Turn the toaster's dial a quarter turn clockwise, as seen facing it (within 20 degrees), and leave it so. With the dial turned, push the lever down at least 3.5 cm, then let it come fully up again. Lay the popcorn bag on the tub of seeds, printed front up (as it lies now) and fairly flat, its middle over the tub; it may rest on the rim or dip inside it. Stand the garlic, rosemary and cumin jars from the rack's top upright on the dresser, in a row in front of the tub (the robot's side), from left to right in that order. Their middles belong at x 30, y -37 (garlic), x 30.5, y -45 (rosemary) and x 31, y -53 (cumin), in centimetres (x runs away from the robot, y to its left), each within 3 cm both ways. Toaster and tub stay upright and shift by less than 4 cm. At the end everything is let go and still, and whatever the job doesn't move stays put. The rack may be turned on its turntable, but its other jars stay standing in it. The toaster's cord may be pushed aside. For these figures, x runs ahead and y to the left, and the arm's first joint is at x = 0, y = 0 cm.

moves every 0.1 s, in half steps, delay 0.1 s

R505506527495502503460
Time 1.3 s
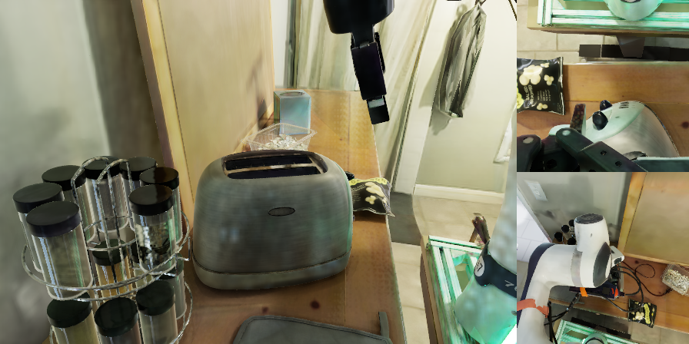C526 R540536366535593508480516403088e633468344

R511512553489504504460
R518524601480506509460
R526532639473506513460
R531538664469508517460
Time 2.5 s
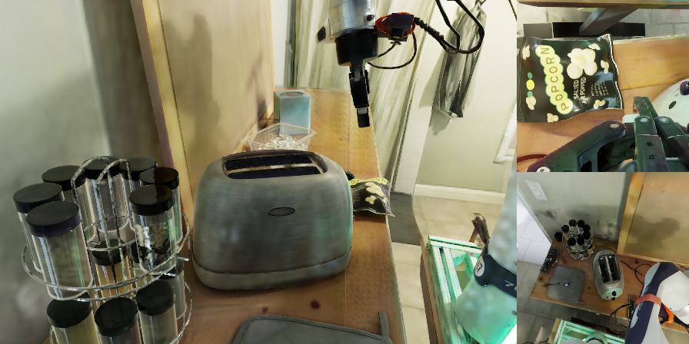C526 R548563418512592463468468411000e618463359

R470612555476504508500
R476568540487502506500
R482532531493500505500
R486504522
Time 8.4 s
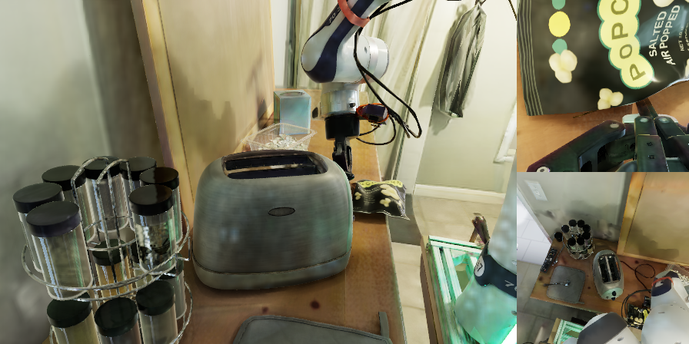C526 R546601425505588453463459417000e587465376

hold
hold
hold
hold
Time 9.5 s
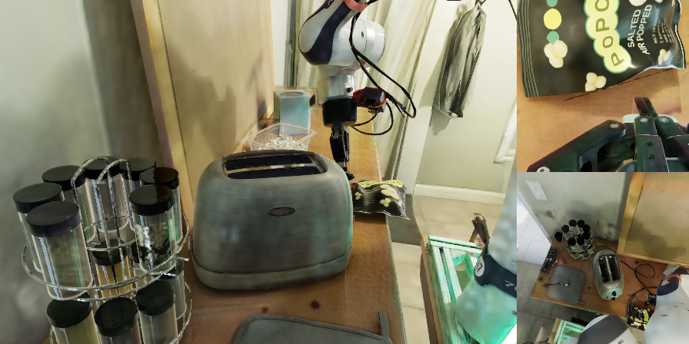C526 R545588428503584446464451421003e590464376

R646430526462496540540
R662450525460494542540
R656474524458498543540
R648496525453502544540
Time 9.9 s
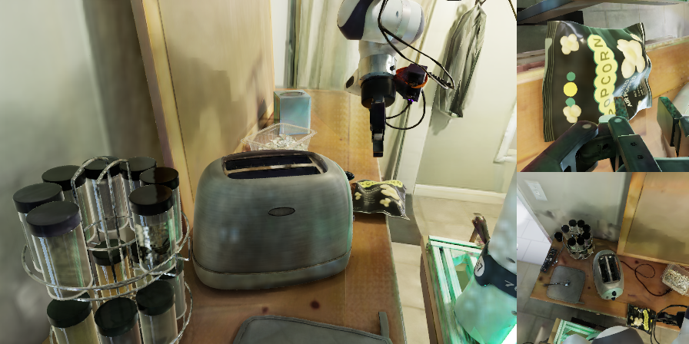C526 R570577431490572431476431432040e594466381

R610536520450516540540
R580568517447526537539
R551596511445536533529
R535610508446540529520
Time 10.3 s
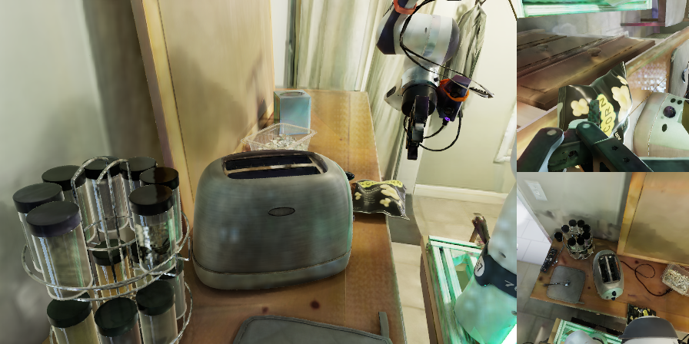C526 R586582432469550419482413454077e589475398

R518606503450540528511
R504594499457538527500
R478564488470530521500
R457536482481524517500
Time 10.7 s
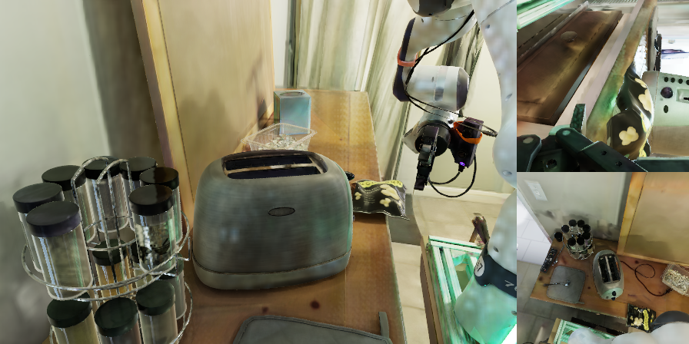C526 R589598429449526418484403480088e586490417

R437510476489516514500
R426494470496514511500
R423488464498514510500
R422488457499514506500
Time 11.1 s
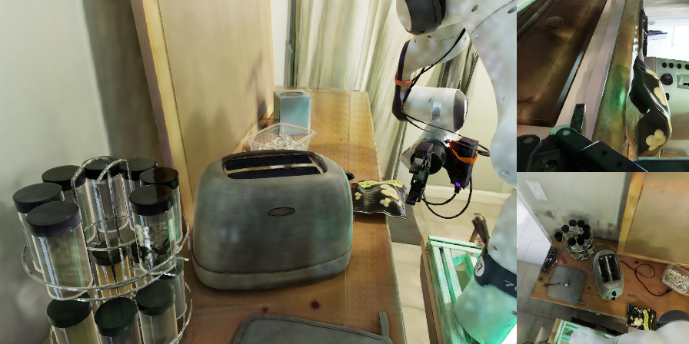C526 R581601426444518419488402486088e585496421

R441486467501512504500
R461488479504512503500
R475488491506510501500
R484488497506510499500
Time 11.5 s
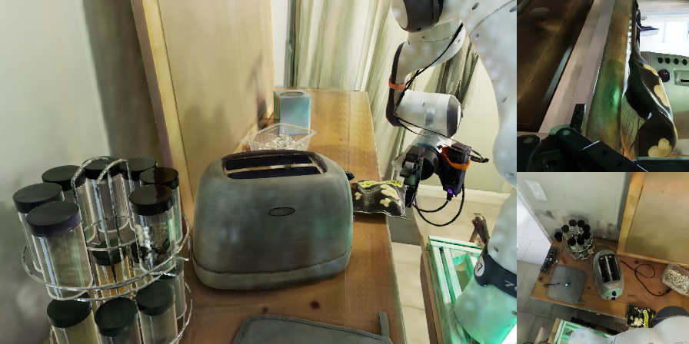C526 R576601422443515419490401488088e583494419

R486490499506510499500
R486490499506510499500
R488490500504508501500
R490490500502506500500
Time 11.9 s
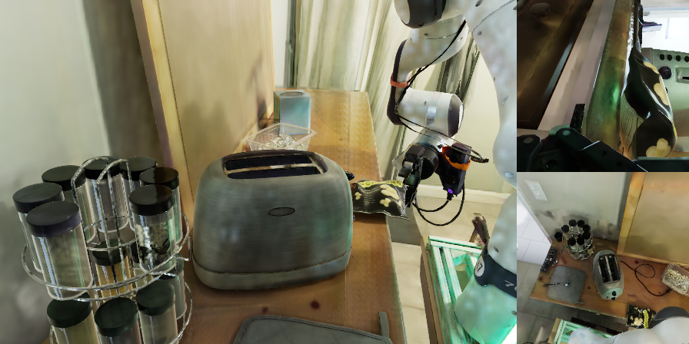C526 R575600421441517421489401487088e583492418

R494494501
hold
hold
R502504500
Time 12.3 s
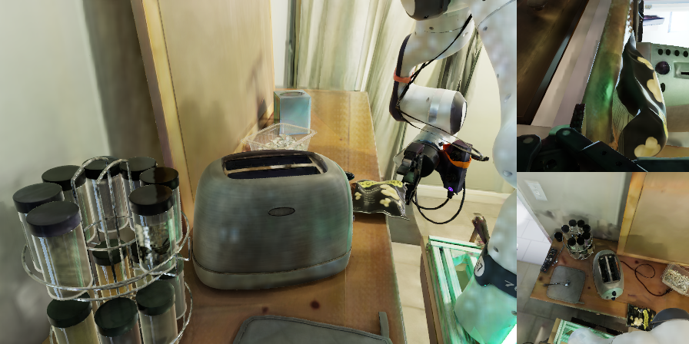C526 R574599421439518423489402486088e584490416

R502504500
R502504500
R502504500
R502504500
R504504501
R504504501
R504504501
R504504501
R504504503
R504502503
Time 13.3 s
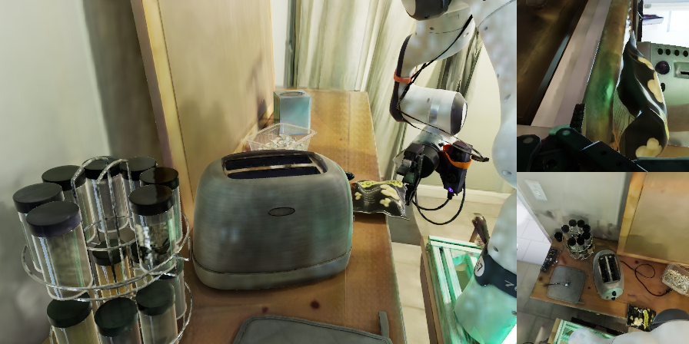C526 R574599421439517423489401487088e585490417

R502502502
R501500504
hold
hold
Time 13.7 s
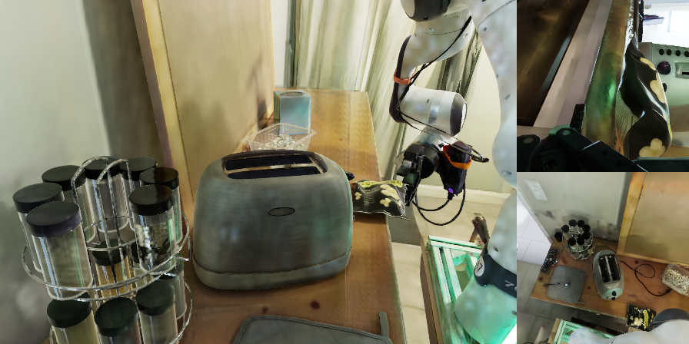C526 R574600421439517422489402487088e585491417

hold
hold
hold
hold
R500498498500500502460
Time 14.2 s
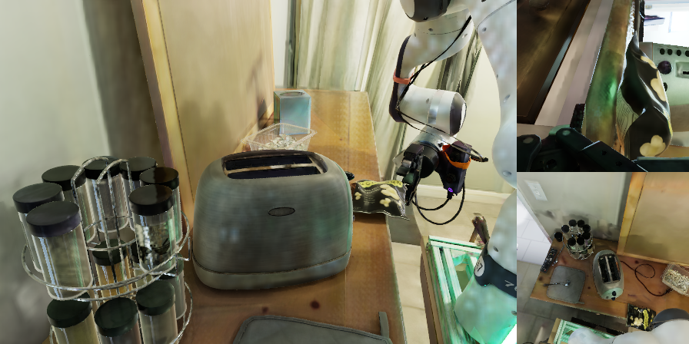C526 R574600422439518422489402486088e584491417

R500498498500500502460
R500498498500500502460
R500496498500500502460
R500498498500500502460
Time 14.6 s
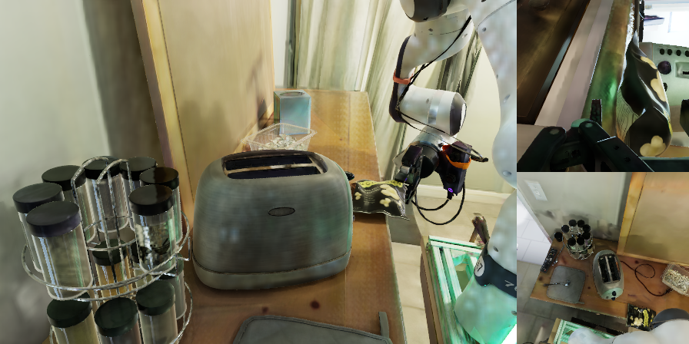C526 R574600422439517422489402487055e584491417

R500498498502500500460
R500498498502500500460
R500498498502500500464
R500498498502500500465
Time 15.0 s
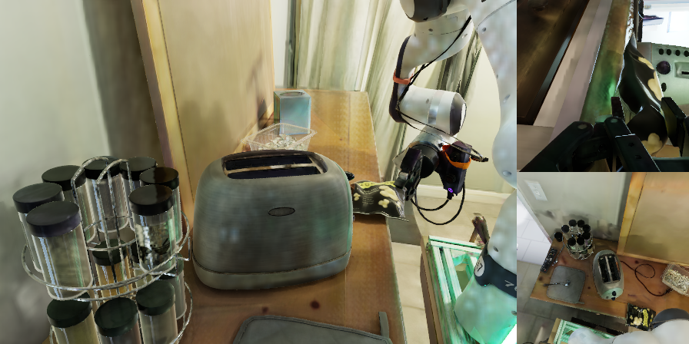C526 R574599422439517422489401487036e584491417

R500498498502500500465
R500498498
R500498498
R500498498
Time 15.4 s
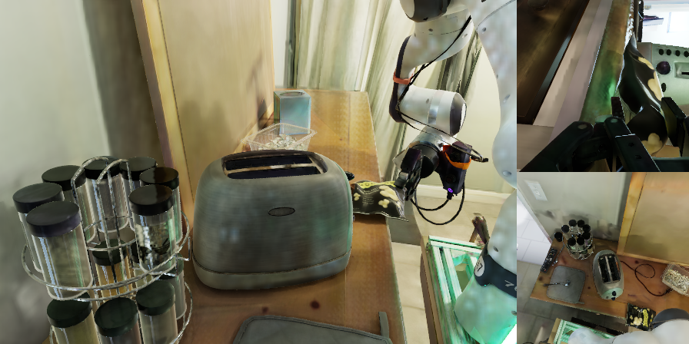C526 R574599422439517423490402486036e585490416

hold
R501474504
R503448509
R496412520500502500490
R490386531498504498490
R459384558499516496490
R430390581499526494490
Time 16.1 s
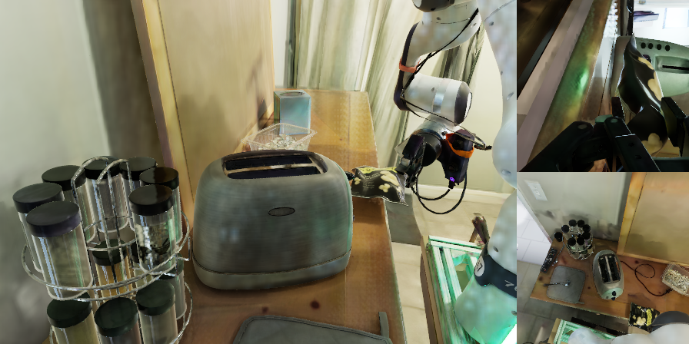C526 R573587426437516425491401486036e587485412

R402404602499540494490
R386416612497546493490
R380434612497554493490
R378452614497562493490
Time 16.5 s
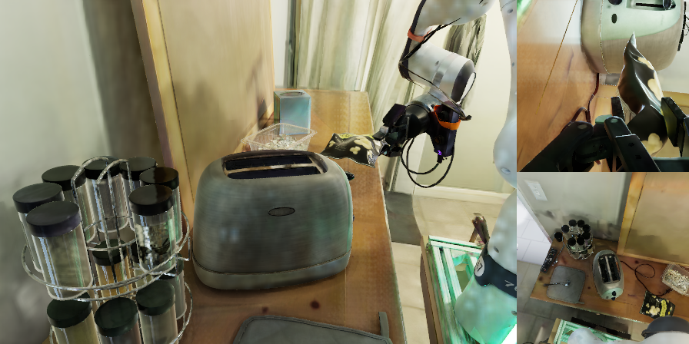C526 R559574442422518440488402487036e590478405

R381472605497568493490
R386484593495572493490
R394494580493572495490
R399498573492574497490
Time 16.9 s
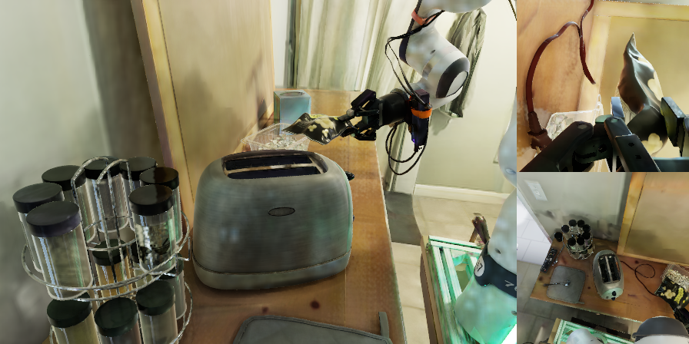C526 R542571459407520469482402490036e590473398

R414508558492564497490
R427516544492554497490
R451532526492538499490
R471546515492526499490
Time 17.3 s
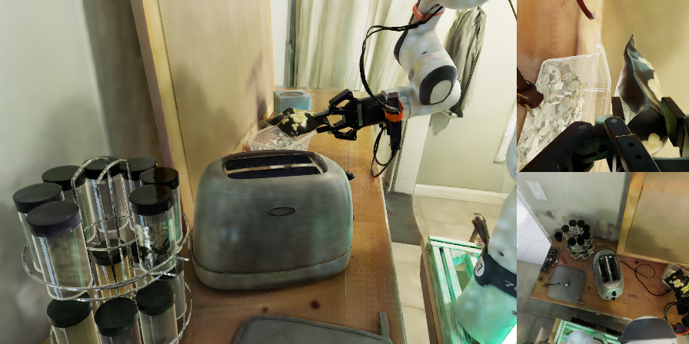C526 R530573468402520496480402496036e590470392

R486558508494516499490
R495570507496510497490
R497560508499506496490
R495546507
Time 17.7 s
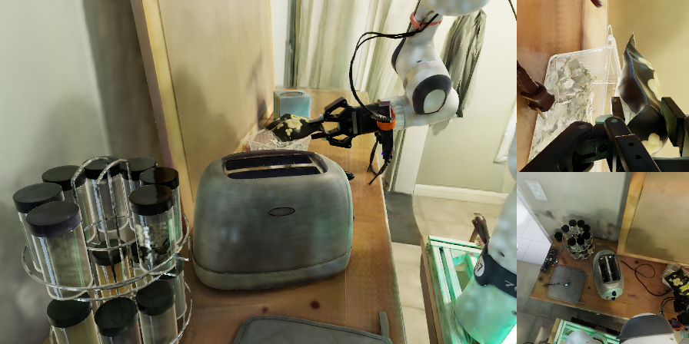C526 R529579468402520501480402499036e588471393

R494530509
R494518509
R494514511
R496512509
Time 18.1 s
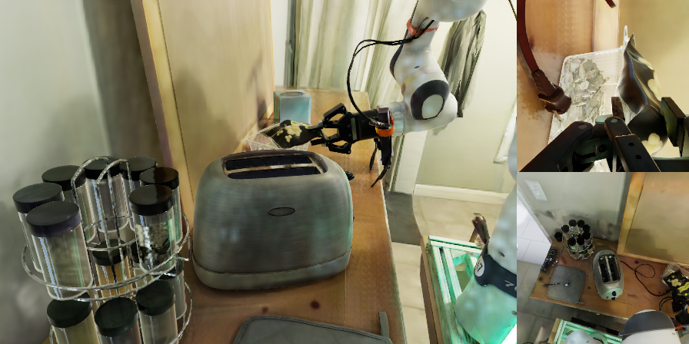C526 R528581468402520502480402500035e587472394

R499512508
R501510508
R501506506
hold
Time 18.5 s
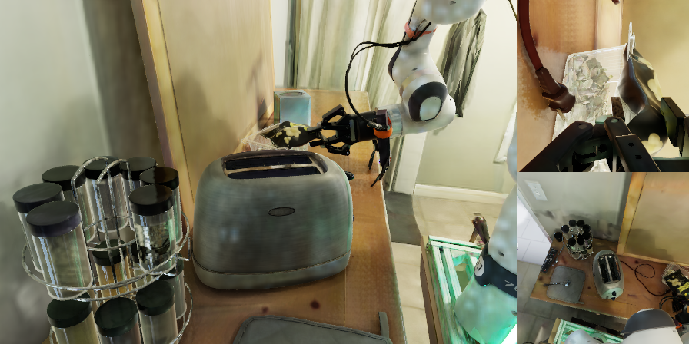C526 R528583469402521502479402500035e586473395

hold
hold
hold
hold
R500502498498500500539
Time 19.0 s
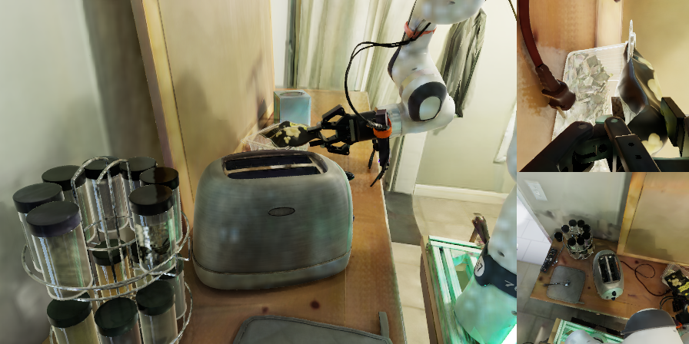C526 R528583469402521502479402500035e586473396

R500502498498500500539
R500502498498500500539
R498498498498500500530
R498494498500500502520
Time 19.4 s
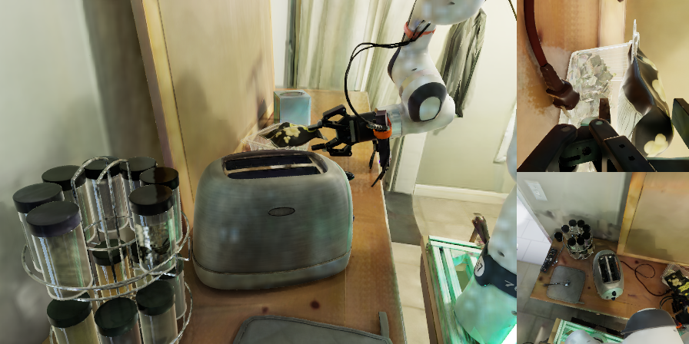C526 R528584469402522502478402500063e586473396

R498494498500500502511
R498494498
R498494498
R498494498
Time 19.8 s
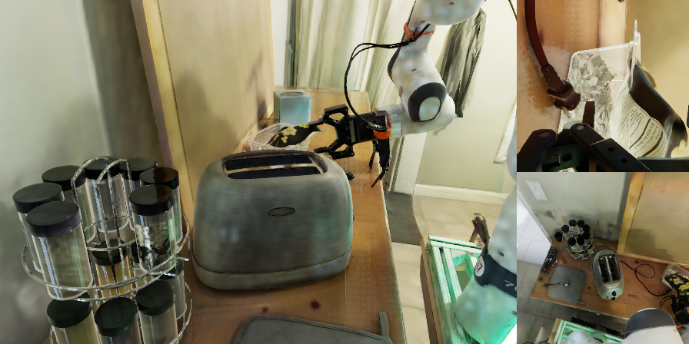C526 R528584469402522502478402500074e586473396

R498494500
R500494500
R500494500
R500494498
R500494498
R526488490
R552484483
R587476469
R614470456
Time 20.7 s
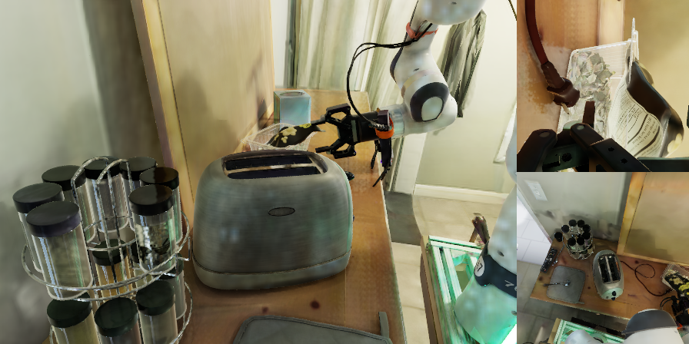C526 R532583469402521503479402501074e588472395

R612466443507486495500
R599462437516476491500
R562466436525460484500
R531470439532448481500
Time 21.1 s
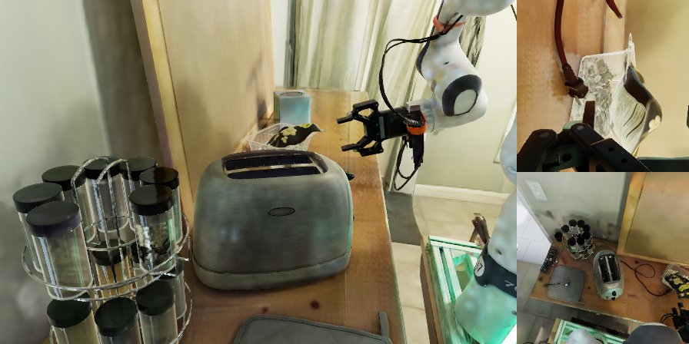C526 R549579462403525496475403495074e595469392

R512476443536442478500
R507480450539438475500
R505486450540436473500
R505490448541436473500
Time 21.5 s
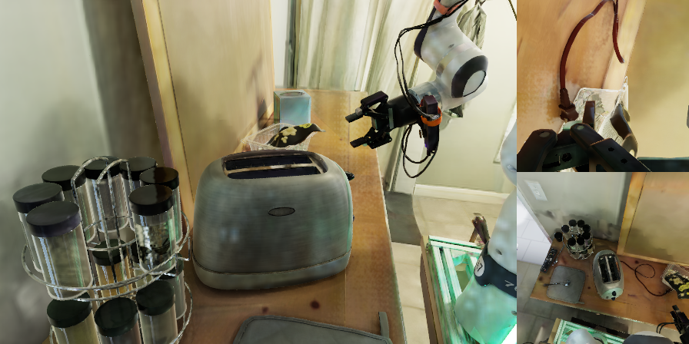C526 R550575454411536474471409471074e598467386

R505494440542436471500
R504496432544438471500
R501498417543438473472
R499496404543438475472
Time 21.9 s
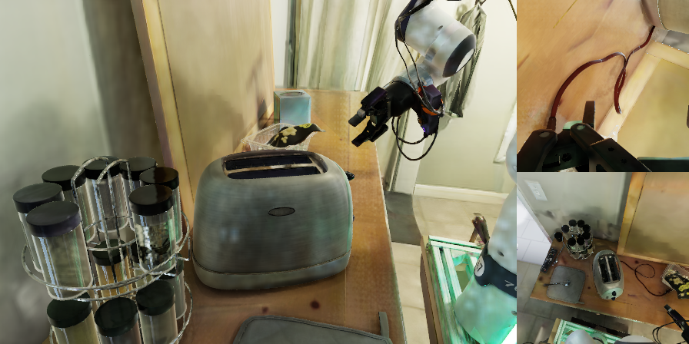C526 R551574445428554456473420446071e601464379

R495500383543438475475
R493504371545440478486
R490506356544440480495
R487506345544442480500
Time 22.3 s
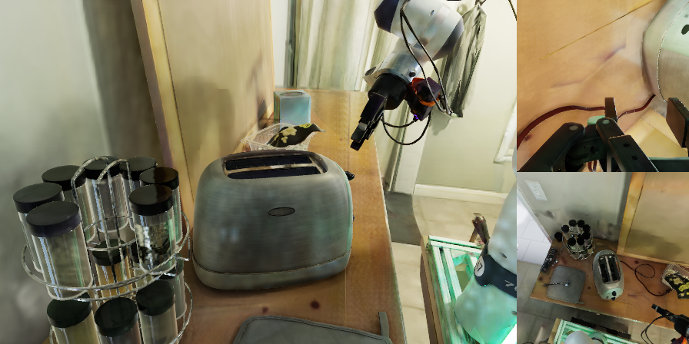C526 R549575428452570448485435426046e609462365

R486506339545442478500
R485508337545442478500
R486510343544446480500
R486512351542448481500
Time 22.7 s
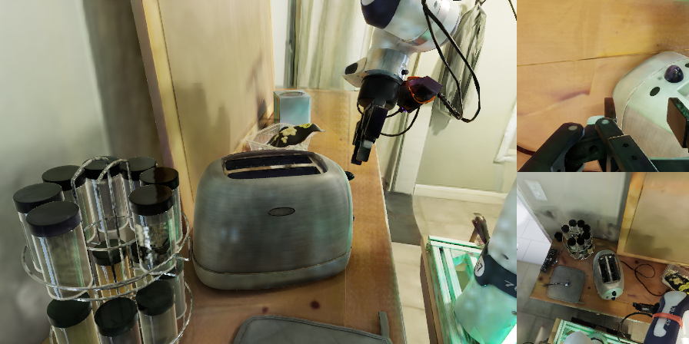C526 R546575404477584451504450413046e620464349

R485524381535460486500
R482532409528472491500
R476544441519484497500
R471554460512492500500
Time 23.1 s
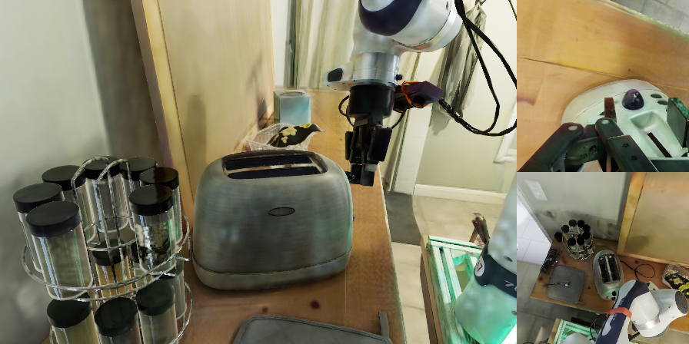C526 R542579387491591460517462409046e628467340

R477542480506496501500
R482528489
R489514496
R488508500
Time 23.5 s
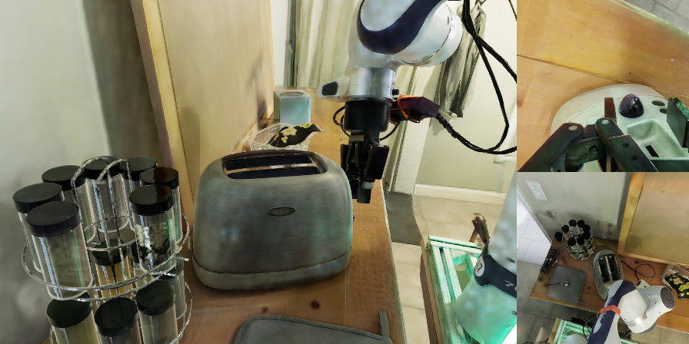C526 R541583385492592462518464409046e629467341

R488506498
R488506498
R490506498
R494506499
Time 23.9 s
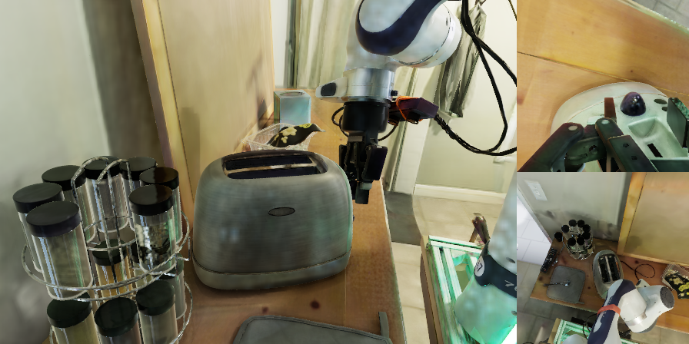C526 R540583385491592462519464408046e628467342

hold
hold
hold
hold
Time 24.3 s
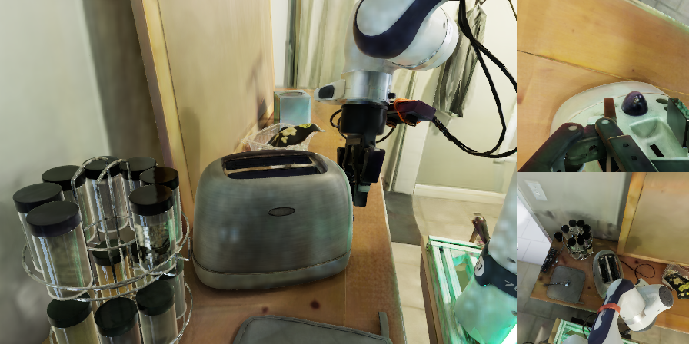C526 R540584385492592462518464409046e627466343

hold
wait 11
R499510494
R500522490
R498530487
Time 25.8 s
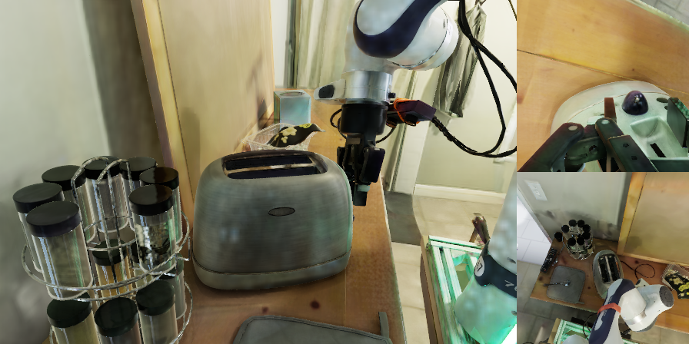C526 R539584385491592462519464409046e627466343

R500530488
R502532488
R502532490500502498500
R500532490
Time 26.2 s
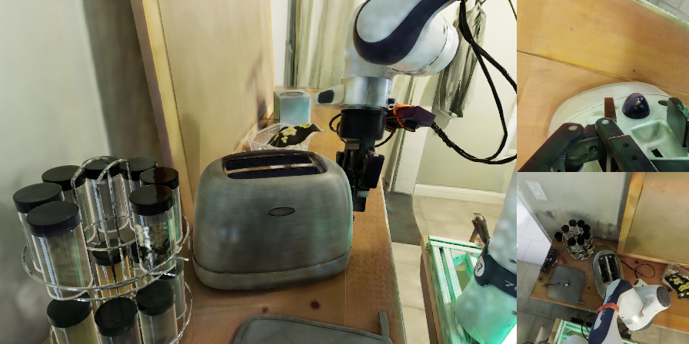C526 R539587384491592462519465408046e627466344

R500532488
R500532488
R502532488
R501526492
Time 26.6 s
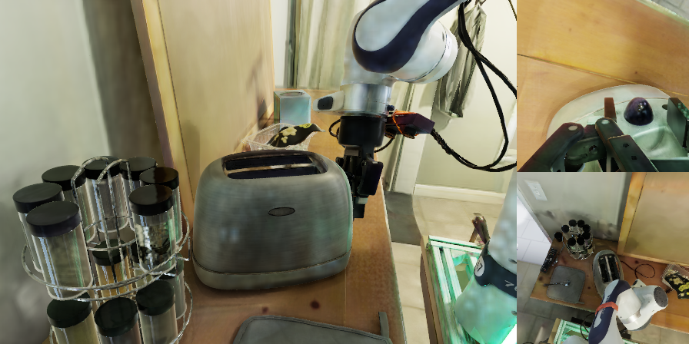C526 R538589382491592463518465408046e626465345

R503520494
R503516494
R503514496
R503514496
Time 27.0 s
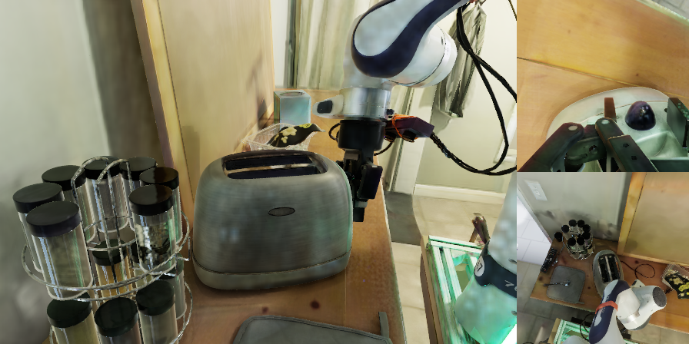C526 R538590382491592463518465408046e625465345

R503514496
R503512494
R503508496
R502504498
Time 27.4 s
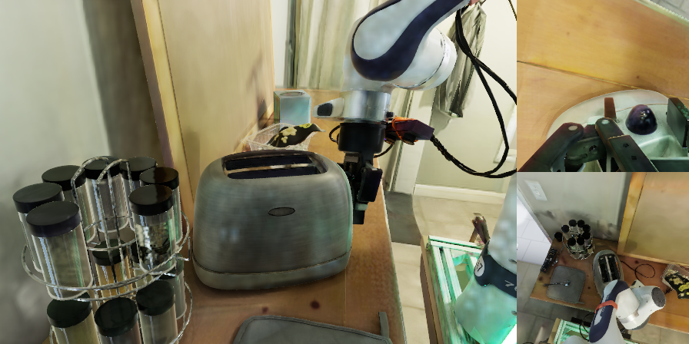C526 R539592382491592462517464408046e625465346

hold
hold
hold
R500498502500500502460
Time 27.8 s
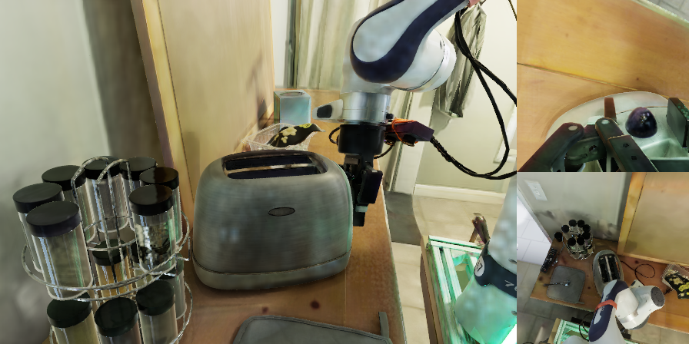C526 R539592381492592463517464408046e624465346

R500498502500500502460
R502500502500500502460
R502500502500500500467
R502500500500500500476
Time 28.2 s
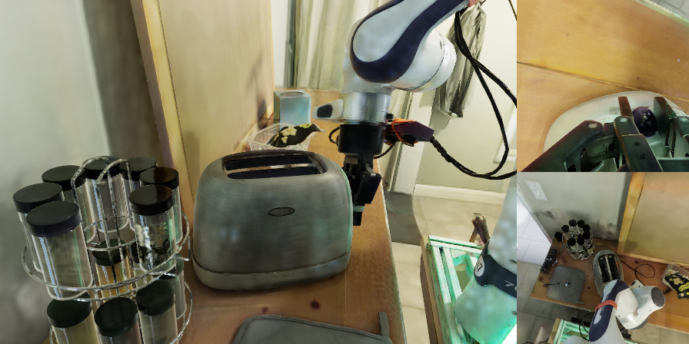C526 R539592382491592463517464408024e624465346

R502500500500500500476
R502500500500500500476
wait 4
R497496506492502499490
R495494507486502498490
R492494509484502497490
R493492507472502495490
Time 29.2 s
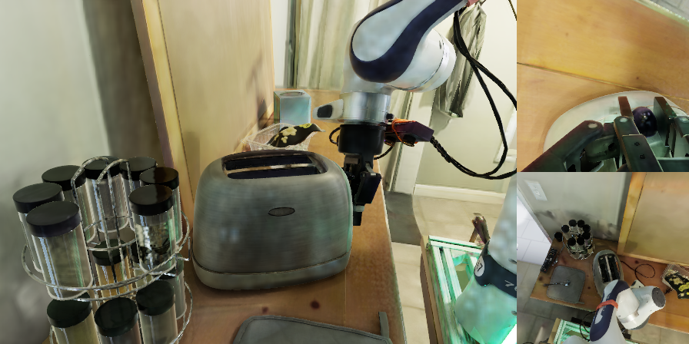C526 R539592381491591460517462409024e623464347

R493492507463502493490
R493492507455500490490
R493492507449498489490
R493492507447498488490
